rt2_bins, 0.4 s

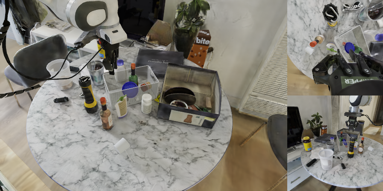R 598 30 238, 2 1 -100, 90 43 2, 38. Camera 133 -467 742, 58 41 -70, 60 -80 2

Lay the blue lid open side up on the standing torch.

0 163 140 107 128 127 148 157
